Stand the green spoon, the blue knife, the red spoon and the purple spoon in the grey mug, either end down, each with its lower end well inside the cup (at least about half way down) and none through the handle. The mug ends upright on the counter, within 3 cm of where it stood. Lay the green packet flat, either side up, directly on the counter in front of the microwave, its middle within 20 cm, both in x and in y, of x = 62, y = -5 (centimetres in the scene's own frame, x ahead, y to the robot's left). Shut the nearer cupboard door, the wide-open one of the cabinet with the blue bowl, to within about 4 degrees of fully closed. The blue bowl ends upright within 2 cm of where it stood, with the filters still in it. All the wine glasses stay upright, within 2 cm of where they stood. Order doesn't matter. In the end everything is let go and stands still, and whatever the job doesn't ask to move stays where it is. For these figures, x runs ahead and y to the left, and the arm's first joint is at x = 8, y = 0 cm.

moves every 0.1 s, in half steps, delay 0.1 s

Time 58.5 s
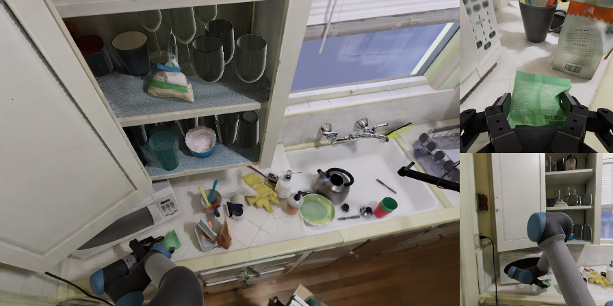C555 R433777321561553558572493431064

R494528498
R497506501
hold
hold
hold
R498502499500500500521
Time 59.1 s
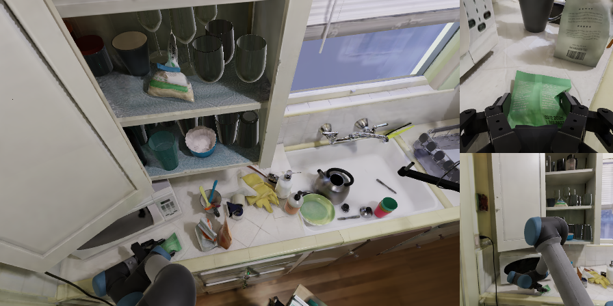C555 R432782321562553558571493430064

R498502499500500500521
R498500499500500500521
R500500500500500500515
R495488496
R492474493
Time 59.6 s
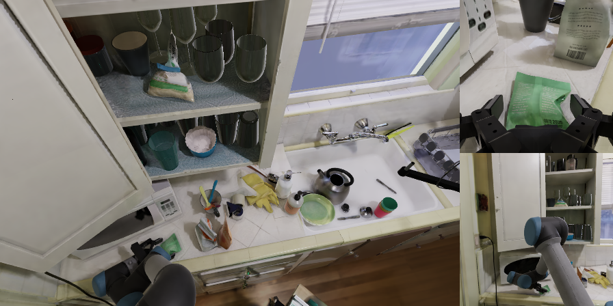C555 R432782321562553558571493430085

R481444484502498501500
R473422476502494501500
R457400461504484501500
R450392454506476502500
R442388446506470502500
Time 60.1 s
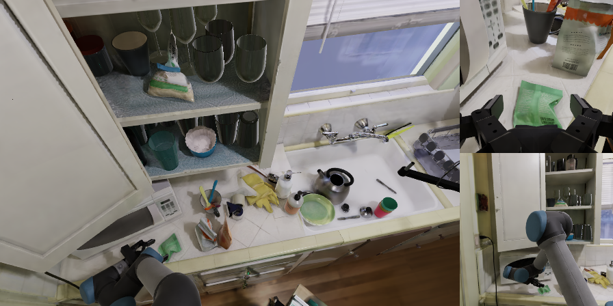C555 R426768315558552563576494435085

R442388446506468500500
R441390444506468500500
R441388442508468501500
R441388442507468503500
R443388443506468502500
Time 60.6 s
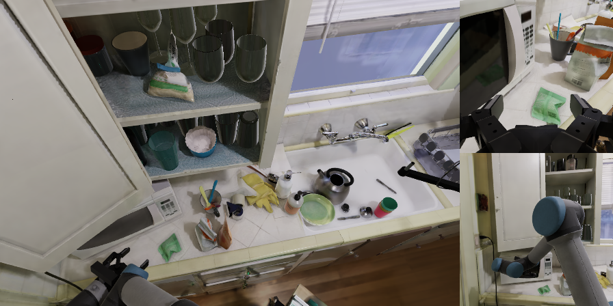C555 R412743303540549577589497455085

R443390443506468502500
R443390443506468500500
R441388444508466501500
R441386444508466501500
R440386446506470502500
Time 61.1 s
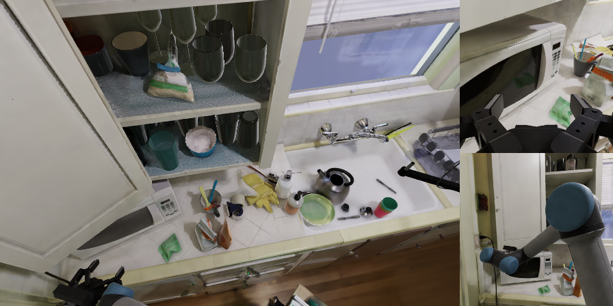C555 R399719290518545587598499480085

R439384448506472502500
R438384456504476501500
R437384459504478501500
R435384469504484501500
R433382473504486501500
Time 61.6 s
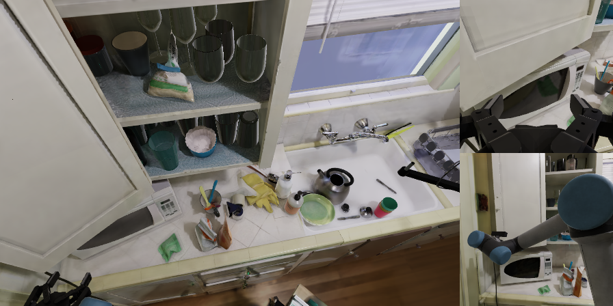C555 R385694279500542591600500500085

R432382481502492501500
R431384485501494498500
R431390489
R433394490
R449420492
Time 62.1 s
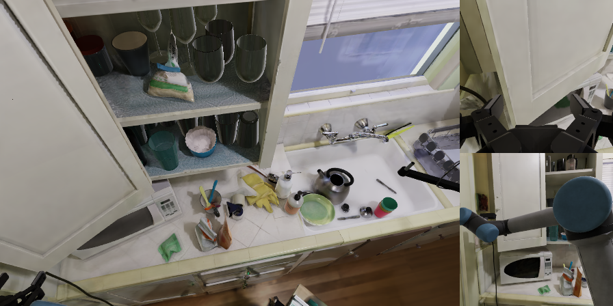C555 R369668276495540591600500505085

R465444495500498500500
R486478497
R494492498
hold
hold
